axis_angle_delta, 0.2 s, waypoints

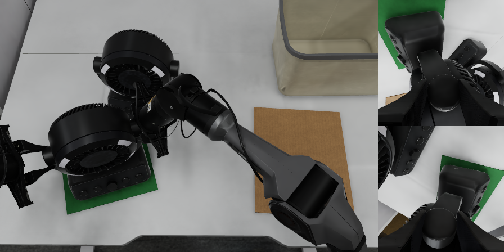R 336 129 185, 16 45 -88, -88 -34 -33, 39. L 254 332 191, 50 -45 -74, 86 34 37, 38. Camera 0 3 854, 45 2 -89, 2 -100 -2

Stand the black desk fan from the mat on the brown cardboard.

right position: 0.2 0.1 1.9; rotation: 0.82 -0.54 -0.21 2.3; gripper: 2.0
left position: 0.6 0.2 1.4; rotation: 0.05 -0.89 0.46 2.2; gripper: 2.0
